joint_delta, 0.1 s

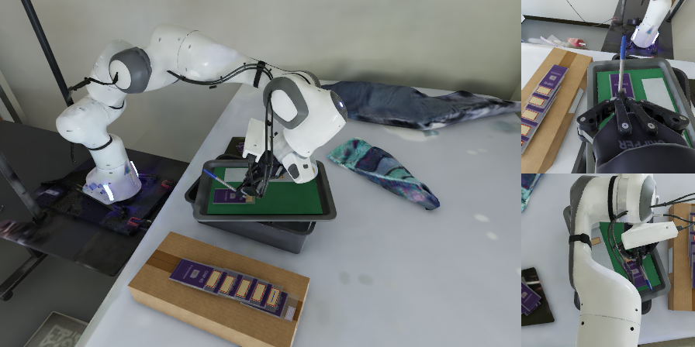R joints 3 41 -15 -62 -7 66 -27, 563 -121 158, -63 -16 -76, -25 97 1, 7. Camera 805 -671 714, -25 73 -64, 95 32 0

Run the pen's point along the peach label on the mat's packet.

R515477502461506511519493
